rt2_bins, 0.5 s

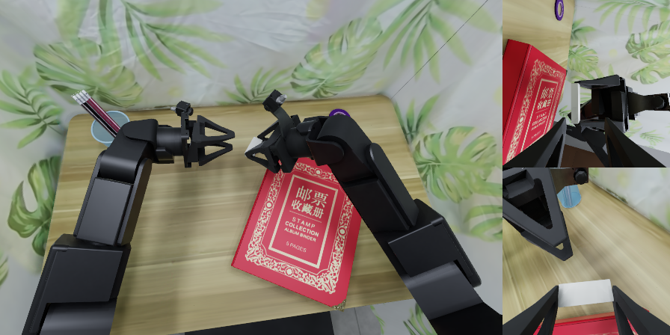R 496 6 177, 29 70 -65, 79 -56 -25, 54. L 506 67 189, 2 -99 -15, 20 -15 97, 39. Camera 285 61 620, 35 -8 -93, -10 -99 5

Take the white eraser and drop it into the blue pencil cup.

0 128 129 128 128 128 128 152 128 128 128 128 128 128 157
